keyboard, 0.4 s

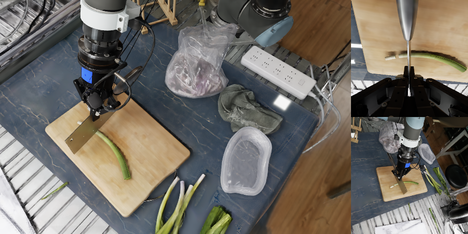R -178 658 374, -20 94 -28, 82 0 -58, 3. Camera 754, 3 87 49, 100 -4 0

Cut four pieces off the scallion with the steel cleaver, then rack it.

> f3 x3
